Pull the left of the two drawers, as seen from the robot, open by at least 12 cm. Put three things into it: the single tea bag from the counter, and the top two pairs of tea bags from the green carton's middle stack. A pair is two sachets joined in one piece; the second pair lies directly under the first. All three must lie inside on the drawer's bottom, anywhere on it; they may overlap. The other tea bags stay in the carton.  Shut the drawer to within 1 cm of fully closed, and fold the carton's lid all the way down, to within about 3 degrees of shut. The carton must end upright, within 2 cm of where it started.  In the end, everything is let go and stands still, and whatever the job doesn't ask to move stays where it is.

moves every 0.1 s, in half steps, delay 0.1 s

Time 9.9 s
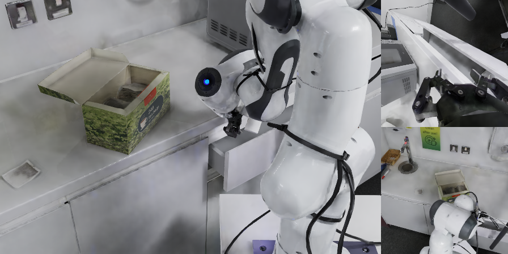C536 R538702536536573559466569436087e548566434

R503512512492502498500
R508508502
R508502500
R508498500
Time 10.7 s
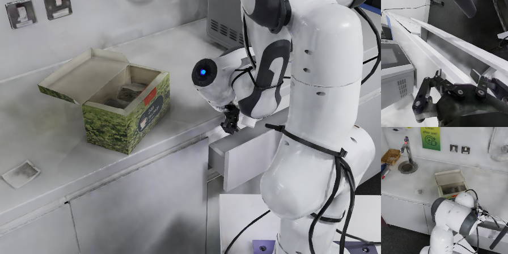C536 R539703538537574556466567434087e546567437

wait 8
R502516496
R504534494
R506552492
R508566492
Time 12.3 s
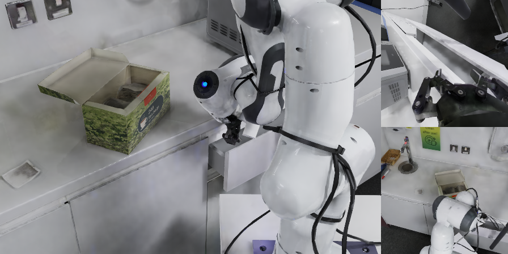C536 R541712534537575555466566433087e542570441

R510516499
R512512497
R514512491500500502500
R515512487
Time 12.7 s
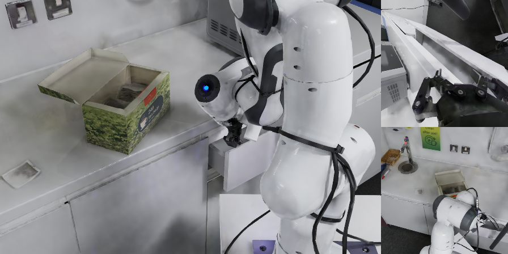C536 R541713534537575555466566433087e542570442

R521512479
R528510468
R536510458500500502500
R541512450
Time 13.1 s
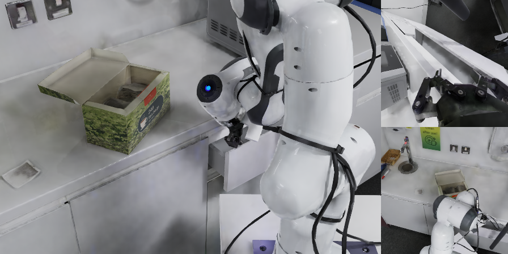C536 R542713533536575555465566433087e543569441

R547512443
R551512439
R551512439498502502500
R551512439
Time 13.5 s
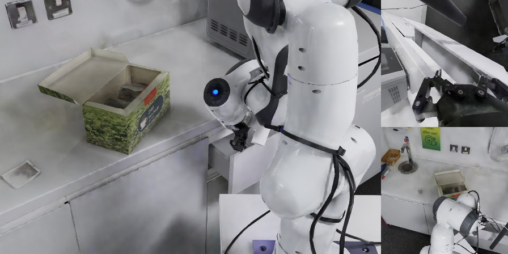C536 R546713528535576555465565433087e545568439

R549512439
R549512441498502500500
R539510452
R530510464
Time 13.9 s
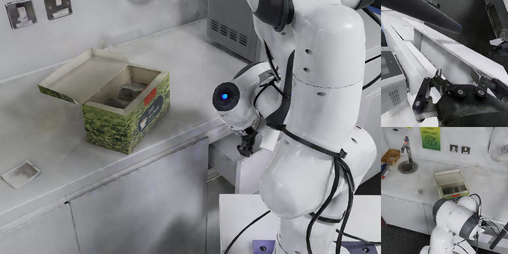C536 R550713522535576554464564432087e549567436

R523510475
R517508483
R515508485
R515508485
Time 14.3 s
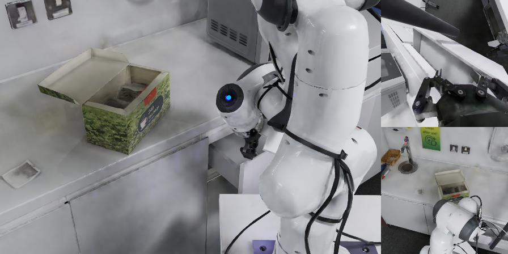C536 R551713521534577554464564432087e550566435

R515508485
R513508487
R511508489
R510508491
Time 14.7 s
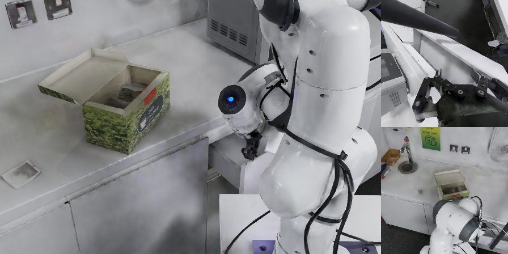C536 R552713520534577554464564432087e551566435

R508508494
R508508496
R508508496
R508508496
R508508496
R508508496
R508508496
R508508496
R508508496
R508508496
R500494506498500498500
R493478516
R491438519490498503500
R489398521484496507500
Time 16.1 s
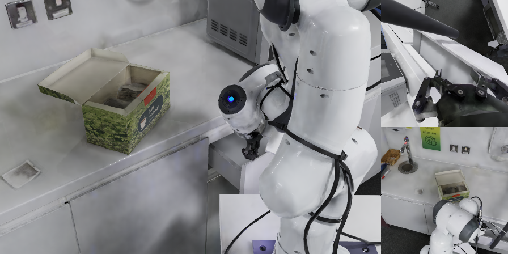C536 R552713520535577553464563431087e553565432

R469360518481492513500
R451338511481490517500
R420336495479488519500
R399342482477488519500
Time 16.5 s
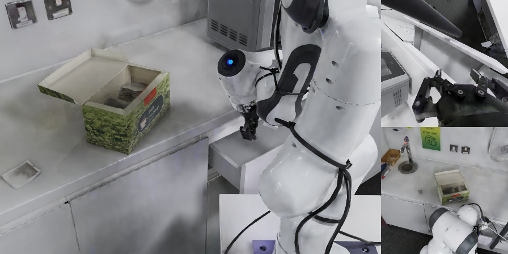C536 R548695523530584544461553425087e563563420

R378352471475488517500
R366360469473488518500
R361366478473490516500
R357370488473490516500
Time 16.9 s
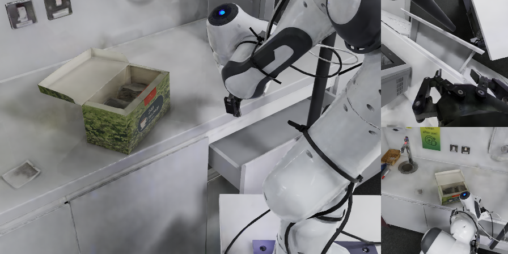C536 R532676518521592534460540418087e574563408

R347386495473490516500
R340400497473490514500
R330420502475492513500
R322438506475492511500
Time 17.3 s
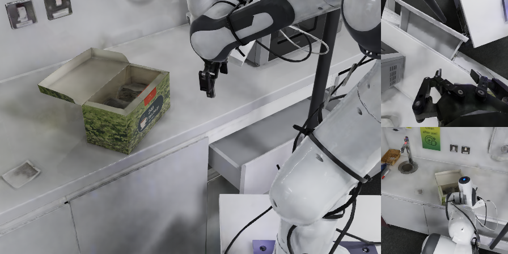C536 R512661514512597523459526412087e574564410

R316462512476492509500
R313478517478492507500
R311492517480492505500
R309498517482492505500
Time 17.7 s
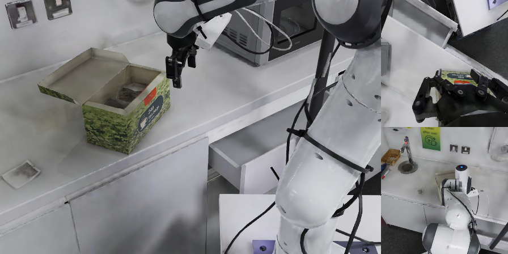C536 R490658513505599513460514410087e562563417

R307502517482492505500
R305502515482492507500
R319502514482492507500
R332502513484492507500
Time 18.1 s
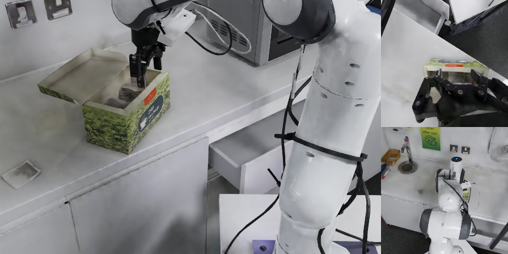C536 R467659514502600505460505408087e546564424

R374498511490492505500
R412494509492492502500
R440490505494494502500
R452486501496494504500
